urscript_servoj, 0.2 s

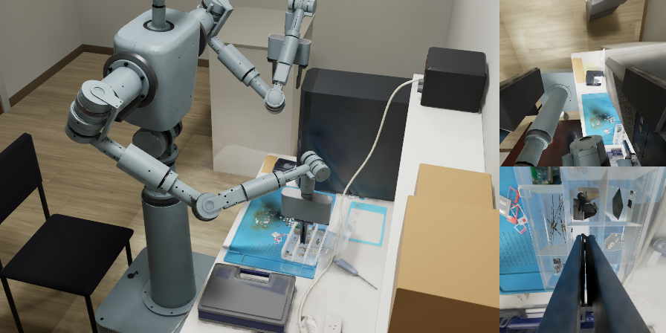R joints 156 -95 -141 -52 41 99 -48, 504 -58 47, 0 0 -100, 100 0 0, 1. L joints 27 103 48 120 -103 138 -1, 267 484 313, -3 -2 -100, 100 -3 -3, 88. Camera 836 -1473 1315, -28 77 -56, 94 34 0
servoj([2.7165, -1.6533, -2.4560, -0.9154, 0.7143, 1.7251, -0.8400]) # right
rq_move(253) # right
servoj([0.4659, 1.7988, 0.8433, 2.0862, -1.8058, 2.4161, -0.0138]) # left
rq_move(1) # left

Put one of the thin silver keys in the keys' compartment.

servoj([2.6994, -1.6643, -2.4234, -0.9035, 0.6706, 1.7255, -0.8621]) # right
rq_move(255) # right
